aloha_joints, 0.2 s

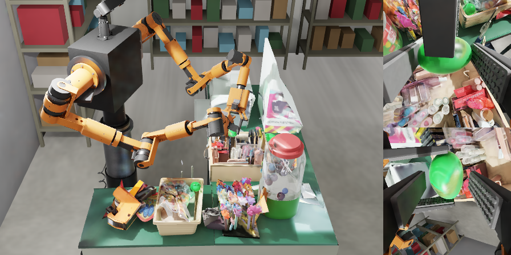R joints 152 -107 -81 -57 29 108 29, 535 50 232, 2 70 -72, -13 -71 -69, 49. L joints -129 -93 114 -93 -53 99 42, 535 64 220, 1 -70 -71, -100 -1 0, 56. Camera 918 -1473 1317, -28 77 -56, 94 34 0
[-2.251, -1.627, 1.998, -1.624, -0.933, 1.728, 0.732, 0.78, 2.652, -1.862, -1.410, -1.001, 0.506, 1.880, 0.508, 0.68]

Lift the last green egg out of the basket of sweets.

[-2.251, -1.627, 1.998, -1.624, -0.933, 1.728, 0.732, 0.67, 2.669, -1.815, -1.426, -1.054, 0.568, 1.947, 0.546, 0.70]
